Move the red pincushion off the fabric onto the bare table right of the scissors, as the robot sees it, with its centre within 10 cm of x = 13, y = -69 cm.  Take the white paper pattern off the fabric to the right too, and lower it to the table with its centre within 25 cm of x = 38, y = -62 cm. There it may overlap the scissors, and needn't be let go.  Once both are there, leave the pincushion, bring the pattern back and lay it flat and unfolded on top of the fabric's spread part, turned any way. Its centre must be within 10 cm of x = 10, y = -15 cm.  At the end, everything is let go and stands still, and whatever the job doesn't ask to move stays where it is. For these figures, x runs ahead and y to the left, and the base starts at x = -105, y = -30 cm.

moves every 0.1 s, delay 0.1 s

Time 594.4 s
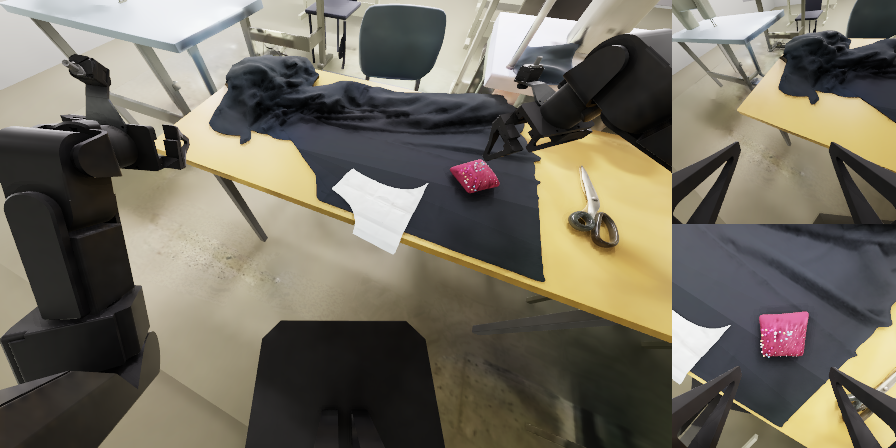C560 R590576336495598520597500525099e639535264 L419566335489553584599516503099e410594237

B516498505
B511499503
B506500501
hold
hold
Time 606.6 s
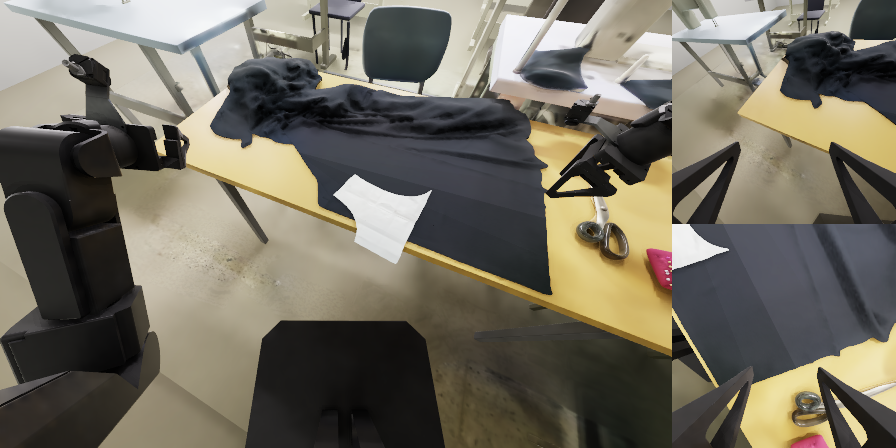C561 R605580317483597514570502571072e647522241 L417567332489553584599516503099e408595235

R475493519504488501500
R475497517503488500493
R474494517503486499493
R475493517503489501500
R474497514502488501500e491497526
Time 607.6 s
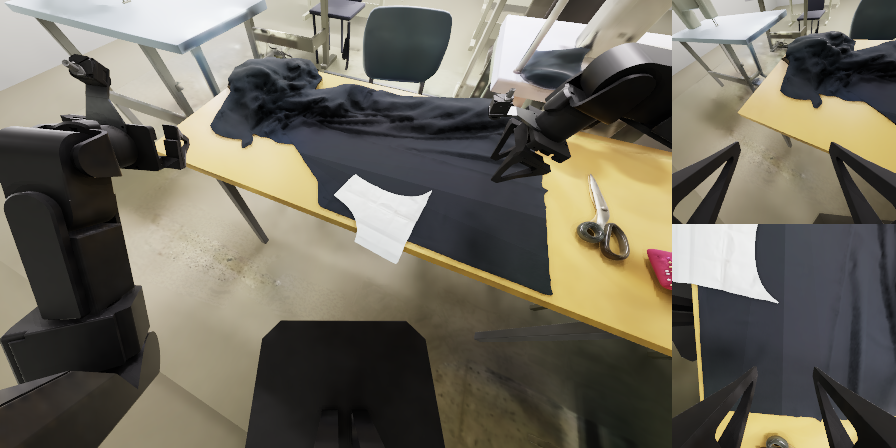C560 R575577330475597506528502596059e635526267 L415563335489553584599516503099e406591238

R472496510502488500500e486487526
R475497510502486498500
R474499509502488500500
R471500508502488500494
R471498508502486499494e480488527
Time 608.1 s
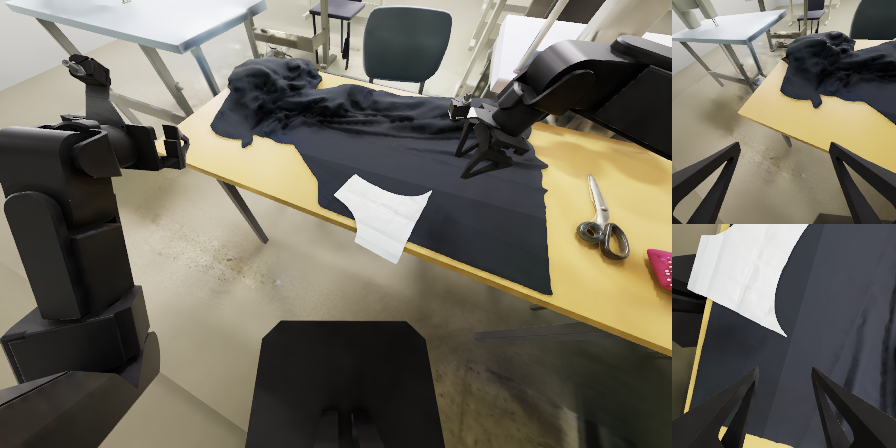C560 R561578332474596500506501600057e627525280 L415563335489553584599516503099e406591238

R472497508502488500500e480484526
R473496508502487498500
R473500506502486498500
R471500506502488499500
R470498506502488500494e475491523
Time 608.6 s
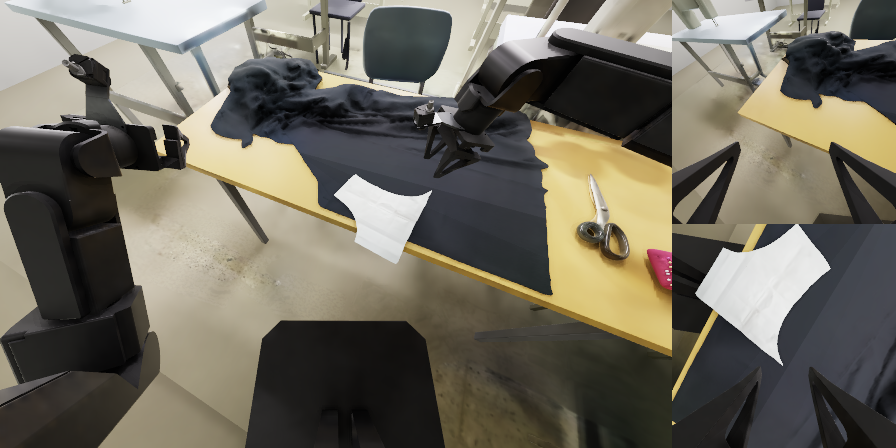C560 R545580333474596494481501598053e616523292 L415563335489553584599516503099e406591238

R470498506502486500494e472489523
R474497507502488498500
R470498506502488499500
R469499506502486499500
R471498507502488500500
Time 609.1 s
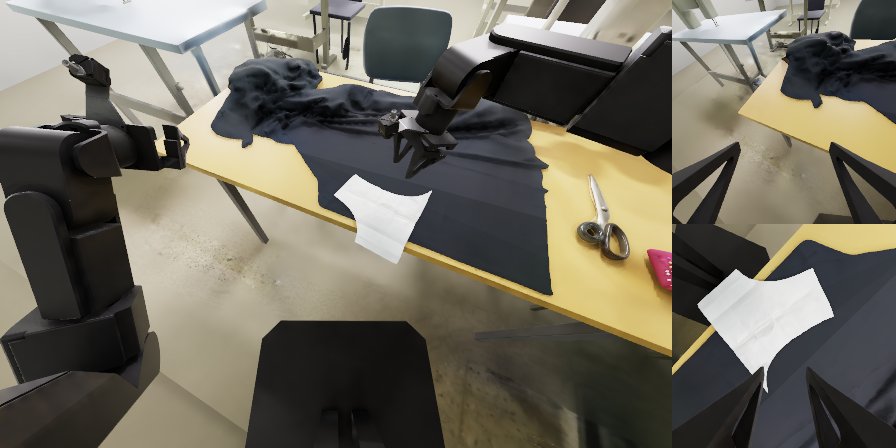C560 R530581333477596488457501590047e603523302 L415563335489553584599516503099e406591238

R470498507502488500494
R471498508502487500494
R471497508502489500500
R468498506501489500500
R468499507502487501500
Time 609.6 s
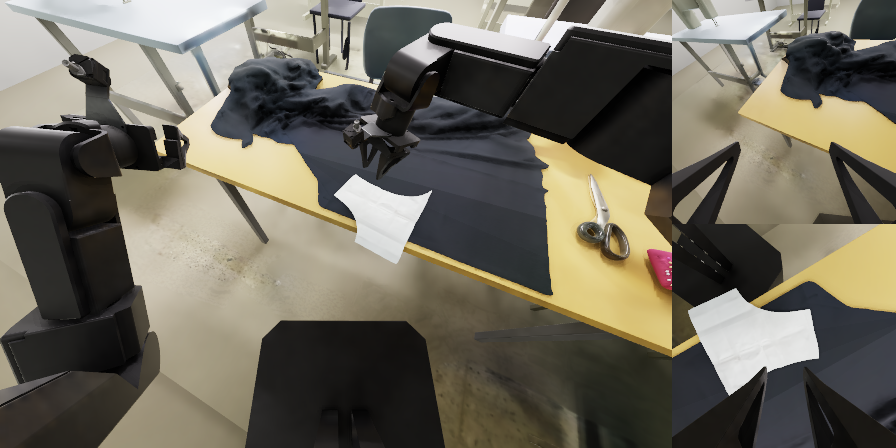C560 R516584333481597482437502577040e586525310 L415563335489553584599516503099e406591238

R471498508502490501500
R473502505500493502500e471503507
R481509504500493501500e476508504
R482508504500494501500
R485504502500497502500
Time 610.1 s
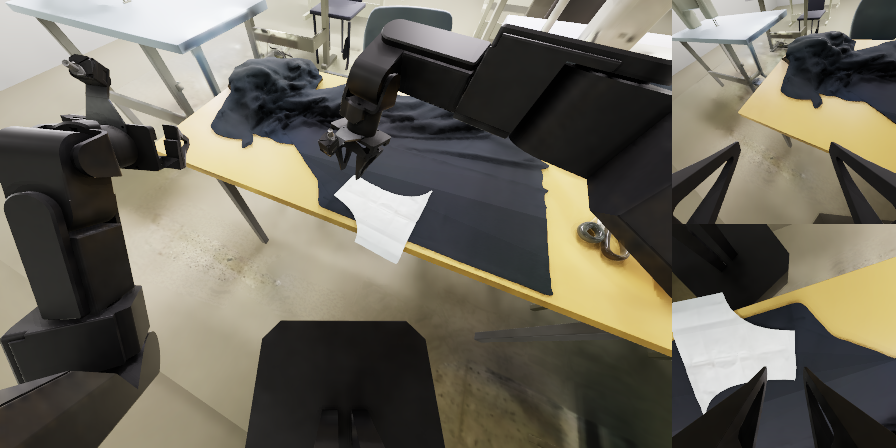C560 R504588334484597481424501565040e573527313 L415563335489553584599516503099e406591238

R494502502
R500506504
R499507502
R498506501
R497505502e498499500
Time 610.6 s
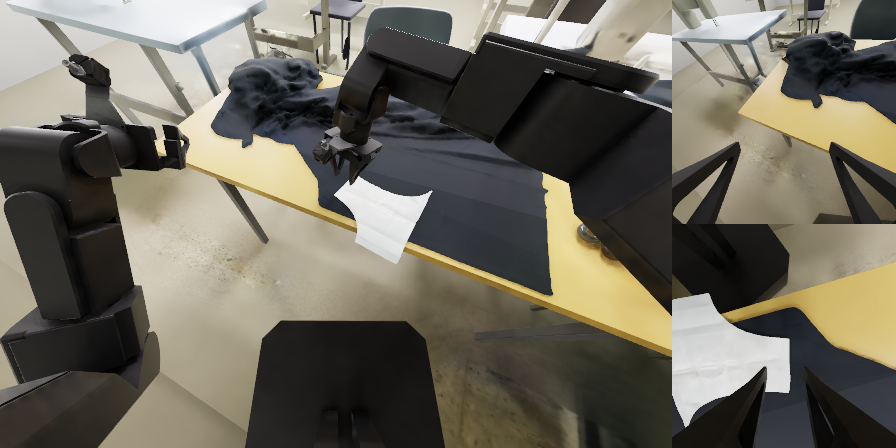C560 R503591334485597481424501565040e570529313 L415563335489553584599516503099e406591238

R497503502e498497501
R499503502
R499503501
R497501500
R497499500e498495501
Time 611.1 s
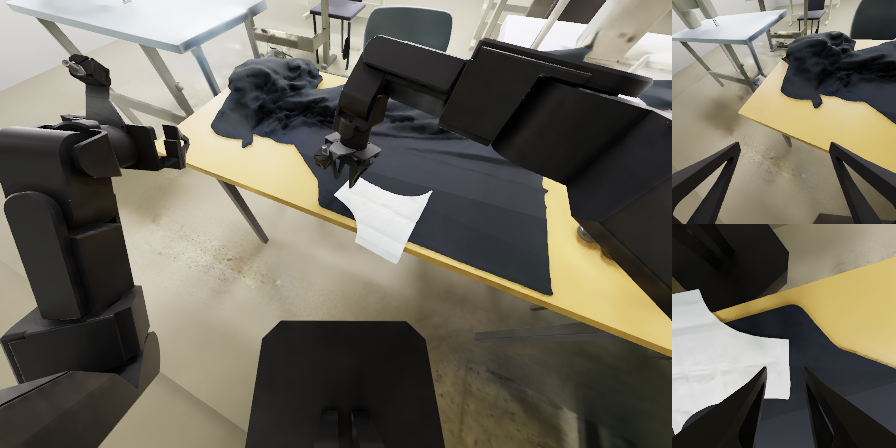C560 R503594334484597480424501565040e570529313 L415563335489553584599516503099e406591238

R497497502e499493501
R501496503
R500493504
R500494504
R499495502
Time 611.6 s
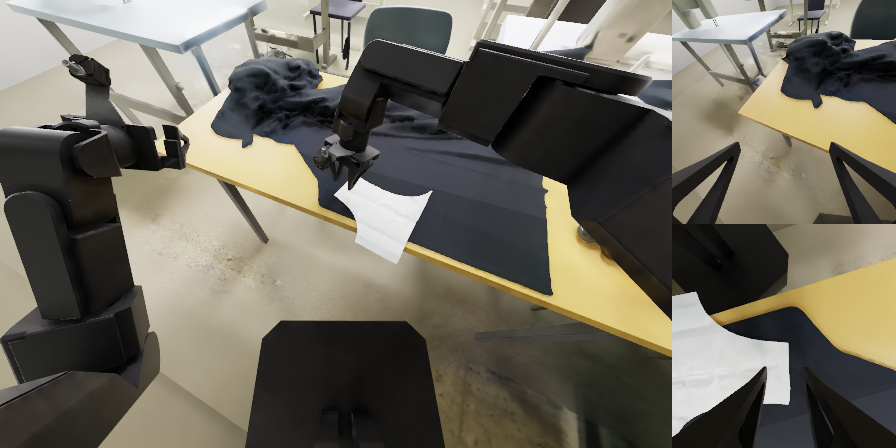C560 R503594335483597480425500566040e569529314 L415563335489553584599516503099e406591238

R499498500
R499498500
hold
hold
hold
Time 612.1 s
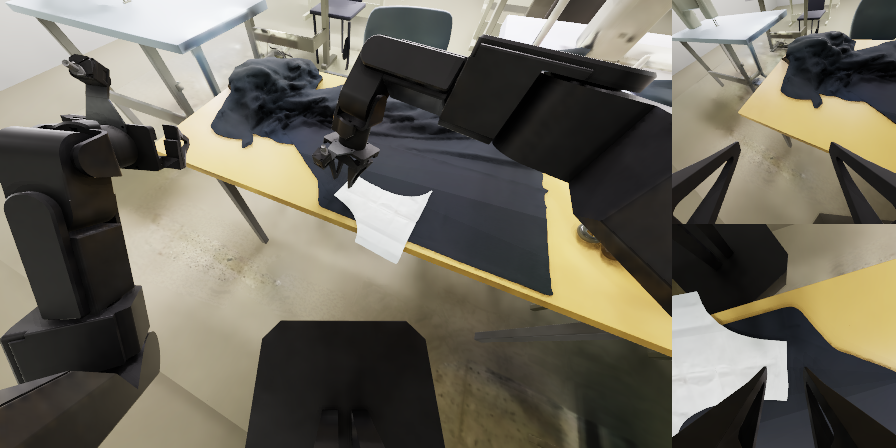C560 R502594335483597481424500565040e569528314 L415563335489553584599516503099e406591238

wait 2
R499504499
R497508498
R497510496
R495513495e495496501
R496517494e495495501
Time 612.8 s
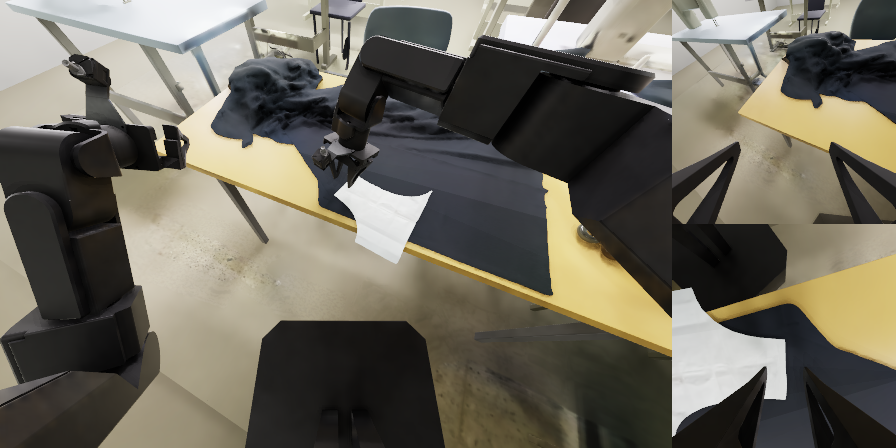C560 R501596335481596481425498566040e569528314 L415563335489553584599516503099e406591238

R503513496500499497500
R500506499
R500509498
R499510497e495494501
R499509498e495494501
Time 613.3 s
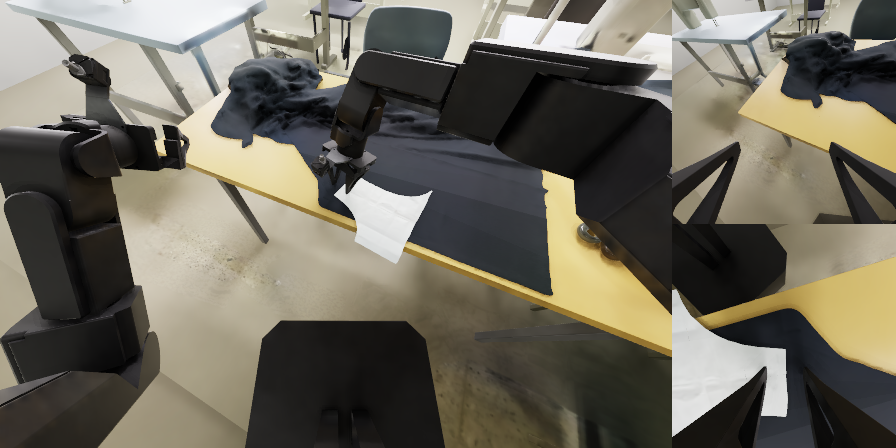C560 R500598334481596481425498566040e568527314 L415563335489553584599516503099e406591238

R504509497500499497460
R503509497499499499460
R502509498499500499475
R504509496499500498493
R504509497499501499493
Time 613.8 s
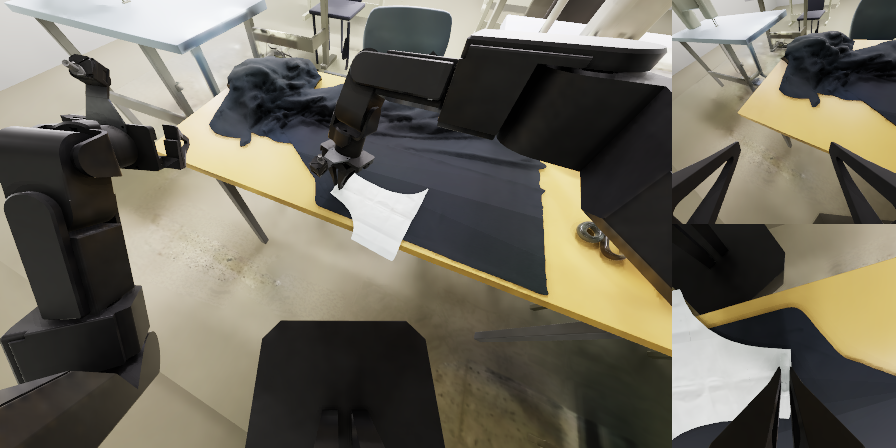C560 R500598335482597482424498565008e567524314 L415563335489553584599516503099e406591238

R503509497498501499493
R503509496
R503509496
R503509496
R503509496
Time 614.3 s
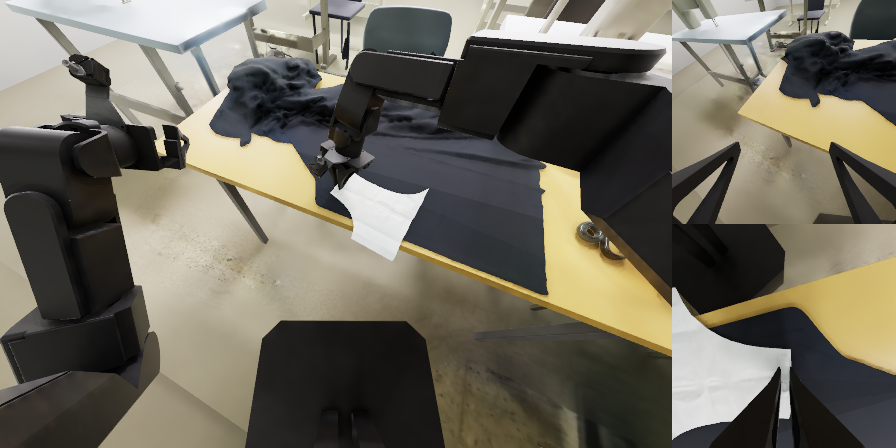C560 R500598335482597483424498565008e567523314 L415563335489553584599516503099e406591238

R500500500500500500493
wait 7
R503489498500502500493
R505477496500505500493
R511463498501506499493
R519451501502508499493e520443497
R520449501504508499493e521440494
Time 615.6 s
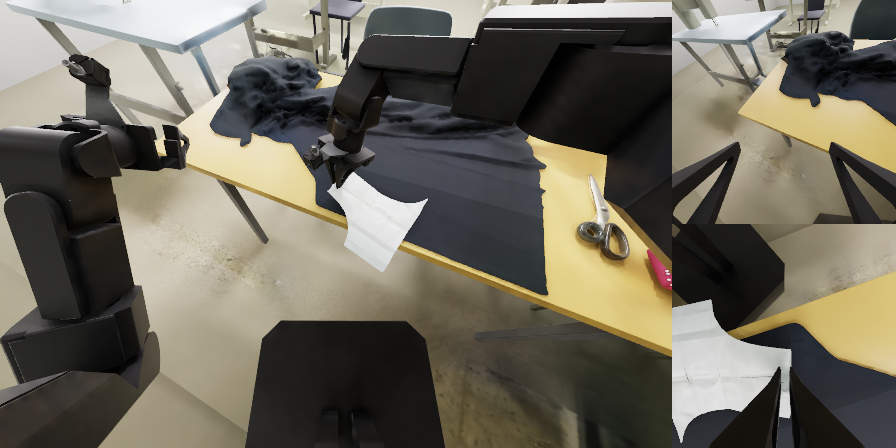C560 R500587331479596480431500573008e570514314 L415563335489553584599516503099e406591238

R519451495503506498493
R514460493501505499493
R512466495502504499493
R508480498501503499493
R506491500
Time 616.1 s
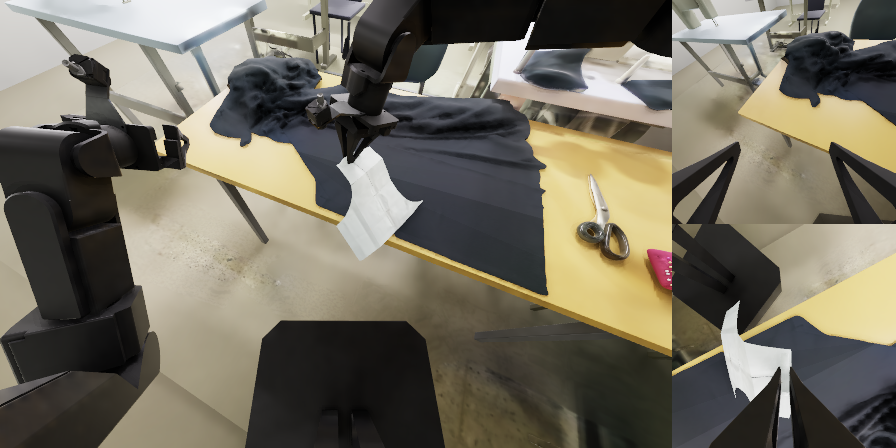C560 R505569329480597484438500579008e575495311 L415563335489553584599516503099e406591238

R503497500
R502497501
R502496501
R502497501
R501497501
R501497501
R500497501
